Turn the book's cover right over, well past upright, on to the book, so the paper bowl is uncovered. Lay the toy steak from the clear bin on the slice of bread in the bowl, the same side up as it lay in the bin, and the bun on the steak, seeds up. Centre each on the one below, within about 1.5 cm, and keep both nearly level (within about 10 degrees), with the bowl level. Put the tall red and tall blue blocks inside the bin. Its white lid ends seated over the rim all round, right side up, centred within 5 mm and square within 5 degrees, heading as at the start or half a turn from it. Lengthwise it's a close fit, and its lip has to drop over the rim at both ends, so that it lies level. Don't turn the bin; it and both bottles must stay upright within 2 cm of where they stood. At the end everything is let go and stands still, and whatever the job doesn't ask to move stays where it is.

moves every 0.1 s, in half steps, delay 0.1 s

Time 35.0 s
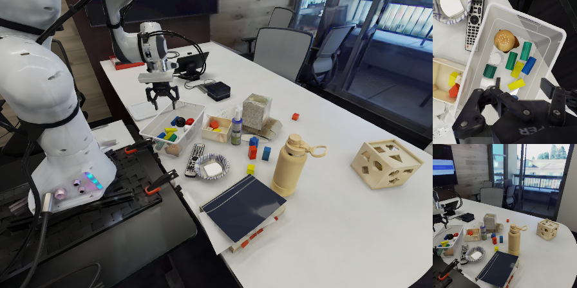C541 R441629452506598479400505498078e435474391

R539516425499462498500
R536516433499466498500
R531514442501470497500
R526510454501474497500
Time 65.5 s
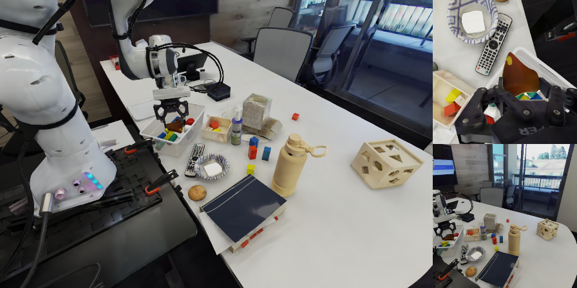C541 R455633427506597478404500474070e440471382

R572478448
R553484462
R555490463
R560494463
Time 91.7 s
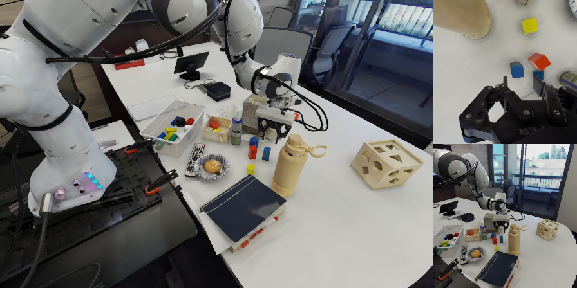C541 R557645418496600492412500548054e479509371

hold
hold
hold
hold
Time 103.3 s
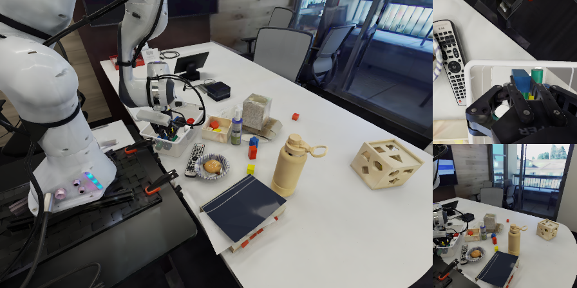C541 R442654428495599491406498534030e443485399

R521538516
R522534518
R526528521
R527524522
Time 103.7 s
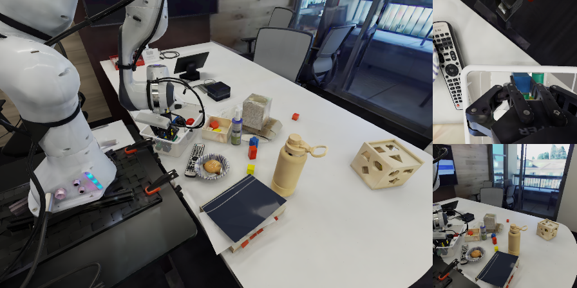C541 R441656427495599491406498534030e442487402

R529520523
R529518523
R528518524500498496514
R524518521500498496511
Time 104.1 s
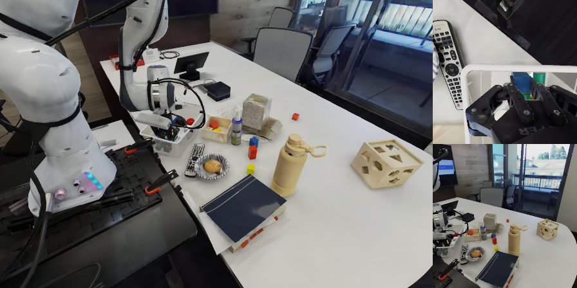C541 R442657427496600491406499534030e442488402

R516514514498498496511
R509510504
R503504501
hold
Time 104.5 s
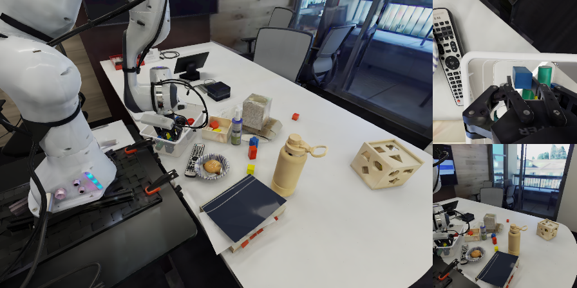C541 R445659430497600492406500533041e442490404

R502496495
R502494495
R502494495
R501494497
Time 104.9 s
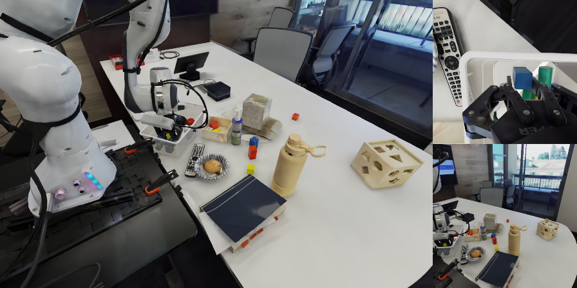C541 R445660430497600491406500533041e442491405

R501494497
R500492500
R500492500
R500492500
R497494499
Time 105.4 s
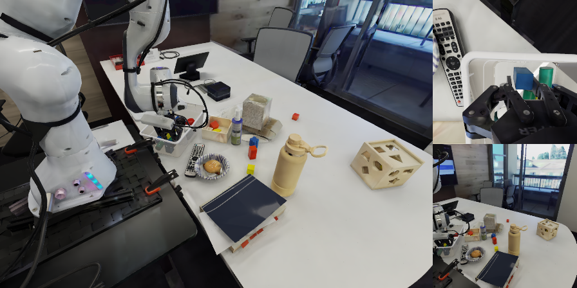C541 R445660430498600491406501533041e442490405

R496496497
R496498496
R494498496
R496498496
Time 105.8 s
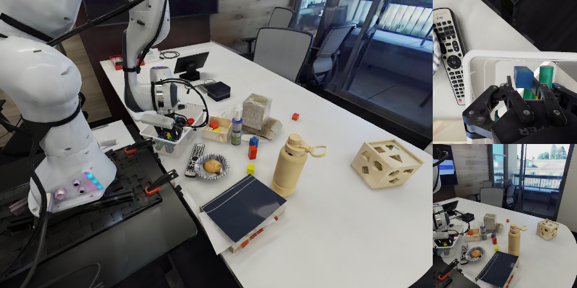C541 R445659430498600491406501533041e442490404

R496498497
hold
hold
hold
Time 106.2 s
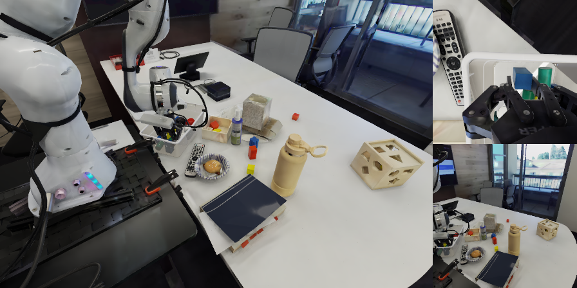C541 R445659430498600491405501533041e442490404

hold
R497486495501502502505
R494470487501502502505
R496426487
R498388487
R512358492502496499500
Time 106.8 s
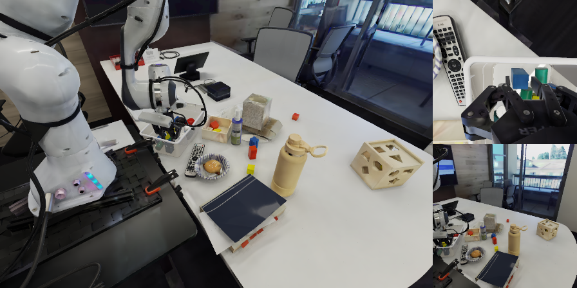C541 R443655429496600491406500534046e442486399

R526342494501494497500
R552370488501488497500
R572406484502484499500
R582438486503482501500
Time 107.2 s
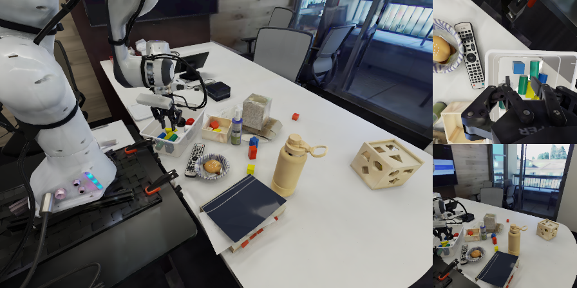C541 R448635429498600491405501532046e441471383

R561468492504486503500
R562486498504486503500
R567496505504484504500
R582500508504482504500
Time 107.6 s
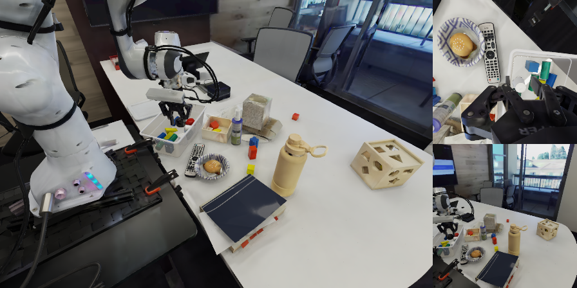C541 R459629426499600491403502526046e440467374

R574502514504486504500
R580506516504486504509
R580510518504484504509
R588514519505482506507
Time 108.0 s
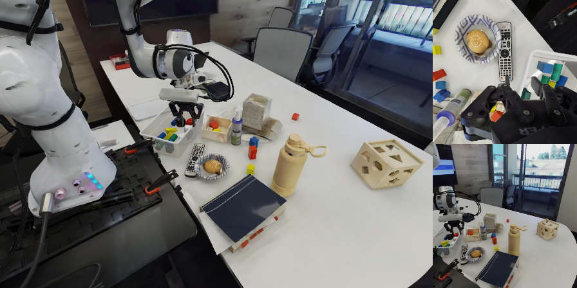C541 R471627423501600492402502519051e443467371

R572516520505486506500
R577518520507484505500
R580518521507484505500
R590518520507482505500
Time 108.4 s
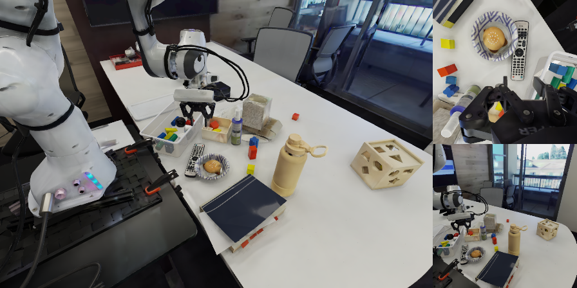C541 R483627422501600492401502512055e447469369

R575518521505486506500
R580520521505484506500
R582524522506484508500
R591524522508482507500
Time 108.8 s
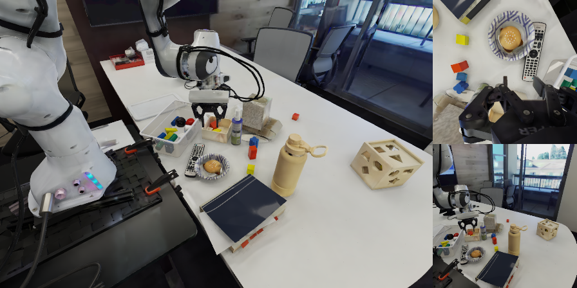C541 R495627420502600493400502505055e451471367

R576526522508486507500
R579532523507484505500
R581538524507484505500
R592542523507482505500
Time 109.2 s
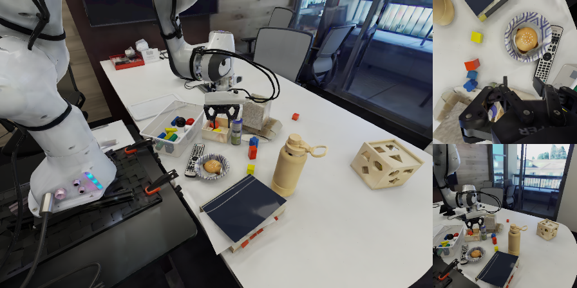C541 R506627419502600494400502499055e456475365

R578542522507484505500
R580550518507484505500
R582558517507484505500
R591564517507482505500
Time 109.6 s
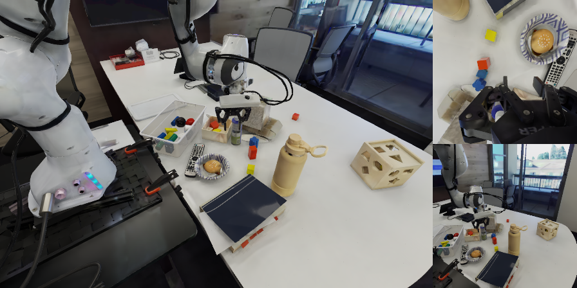C541 R517630419502600495400501492055e462480363

R576558518506484504500
R573562517506484504500
R566560516506484504500
R563558515505486502500
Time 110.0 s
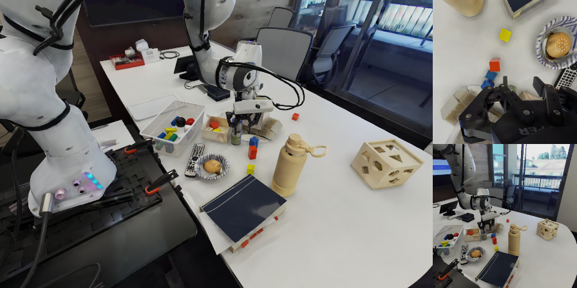C541 R527634418501600497401501486055e469486362

R559556515505486502500
R552552514504488503500
R543548514504488503500
R532542515503490501500
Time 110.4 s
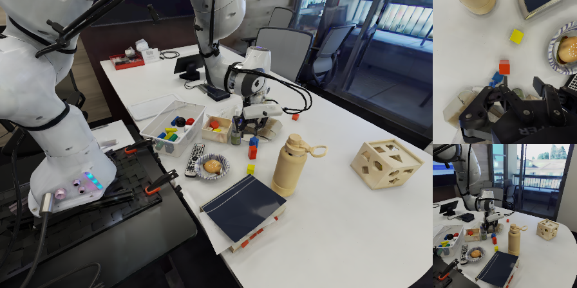C541 R533638418501600498402500482055e472491361

R528540515503492501500
R524540513503492501500
R525540510503492501500
R527540509503490501500
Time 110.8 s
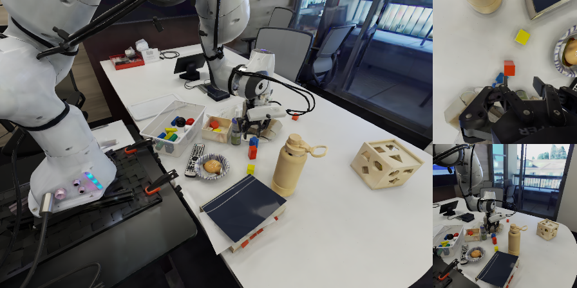C541 R537640418501600498402500480055e474494361

R524540508503490501500
R519538511503492501500
R514534511503494501500
R511532513503494501500
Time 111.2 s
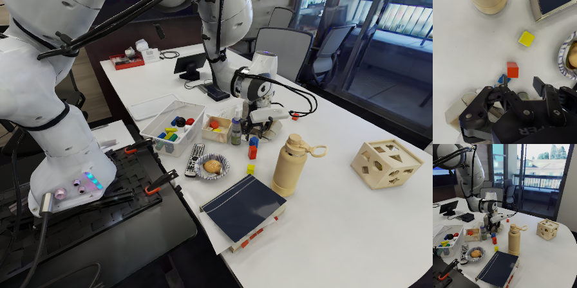C541 R539641418501600499402500478055e476496361

R508530512503494501500
R508528512503494501500
R508528512
R508526512
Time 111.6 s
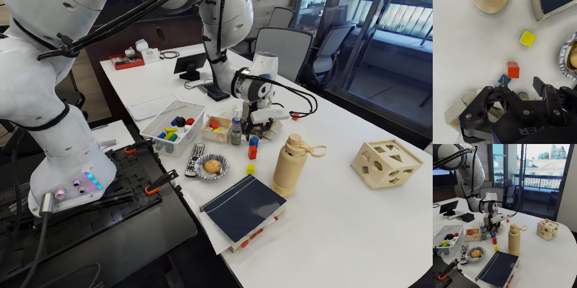C541 R539642418501600499403500477055e476496361

R505520511
R504512509
R504504507
R503498505
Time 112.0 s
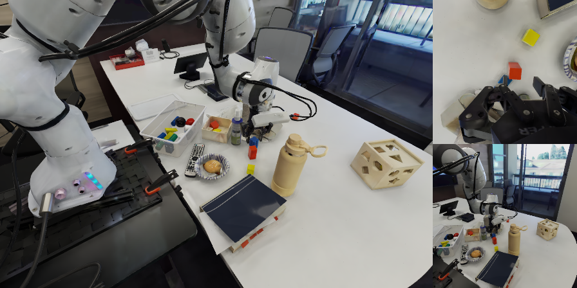C541 R540645418499600500403499476055e478500361

R500494504
R498494501
R499496498
R498496496
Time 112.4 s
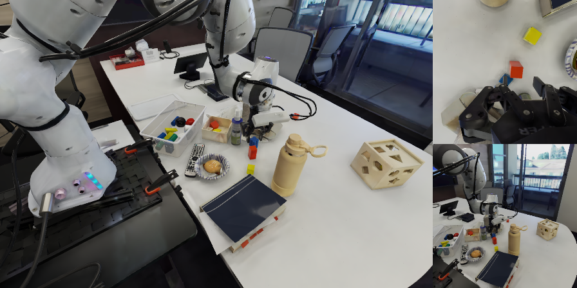C541 R541645420500600500403500475055e478500362

R498496496
R496496497
R495494498
R495496498
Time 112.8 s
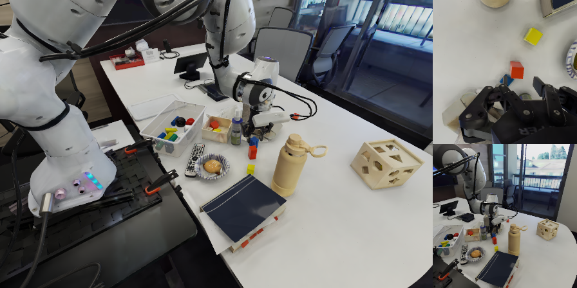C541 R541645419500600500403500475055e478500362

R495496498
R495496498
R494496496
R494496496
R496498497
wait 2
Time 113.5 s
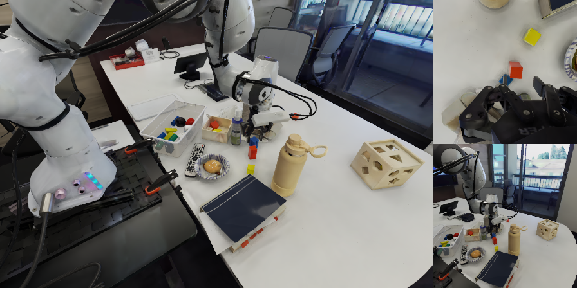C541 R540645419500600500403500475055e477499362

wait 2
R507524505500504500500
R514542506
R515546508
R514556511
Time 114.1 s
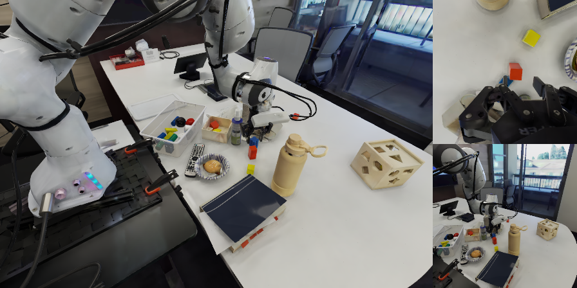C541 R540646418501600499403500476055e478500362

R515560513503502501500
R518560513
R518556513
R518550513
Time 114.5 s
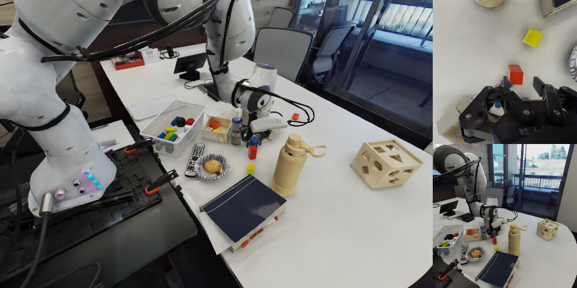C541 R540652418500600500403500477055e479504363

R514542511
R512538510
R510536506
R508536507
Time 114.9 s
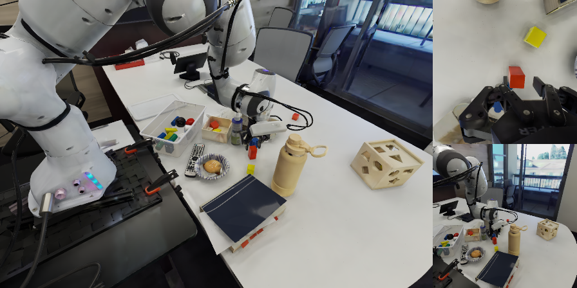C541 R540655418500600500403500478055e480506364

R508534507
R511528508
R513524507
R513520509
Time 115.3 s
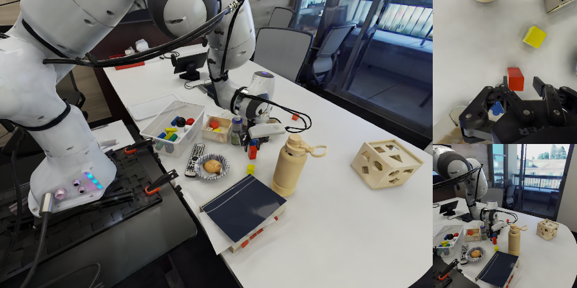C541 R539657418499600500402499478055e481508364

R515520508
R513518509
R513518507
R509514504499500498460
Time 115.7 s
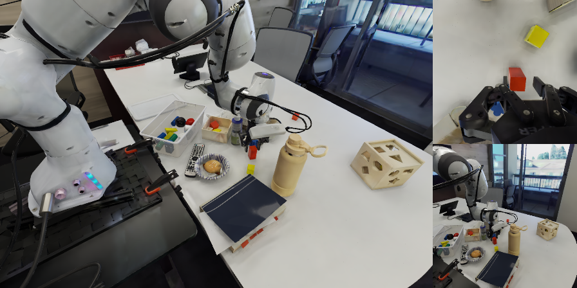C541 R540658418500600500402500478055e481509365

R506510504498500501460
R503502501498500501460
R502498499498500501460
R498496496498500501468
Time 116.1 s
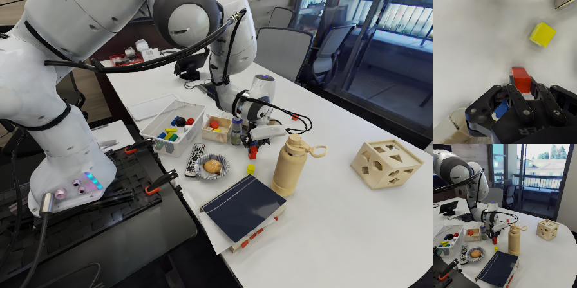C541 R541660419500600501402501478031e482511365

R496496496498500501471
R496496496498500501471
R496496496498500501471
R496496496
R496496496
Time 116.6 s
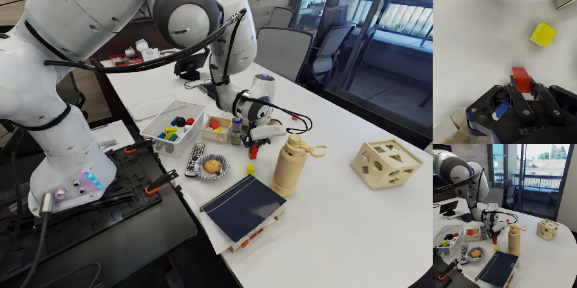C541 R541660419501600500402501478029e482511365

R496496497
R496496497
R496496497
R496496497
R496496497
R496496497
R497496499
R497496499
R497496499
R497496499
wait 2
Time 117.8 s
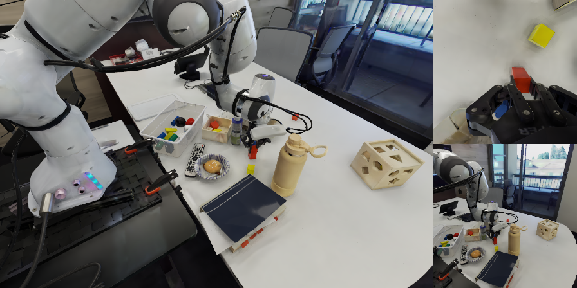C541 R541660419500600500403500478029e482511365

hold
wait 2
R496482493
R493462486
R487426482500502500490
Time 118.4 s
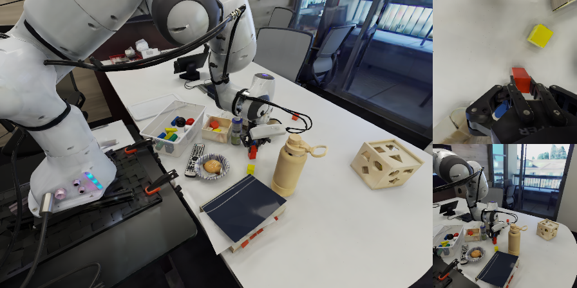C541 R540659419500600499403500478029e481509365

R480394479501504502490
R447382484501512502490
R415380491502516504490
R384388495502520504490
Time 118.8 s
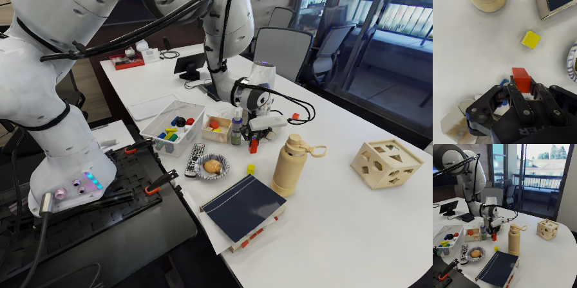C541 R539647417502600499402502480029e477499363

R368394499502522504490
R375410504504522503490
R387422507505520502490
R405436512506518499490
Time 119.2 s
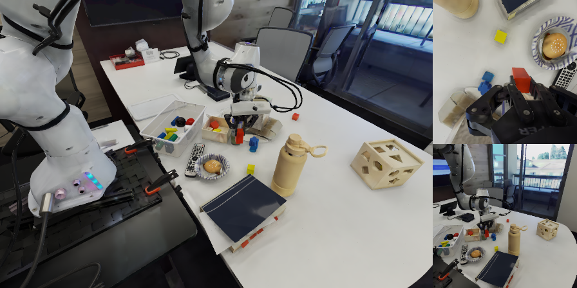C541 R522633417500600497401500490029e466484362

R413446519506518499490
R415454527508518498490
R420460533508516498490
R418466541508516498490
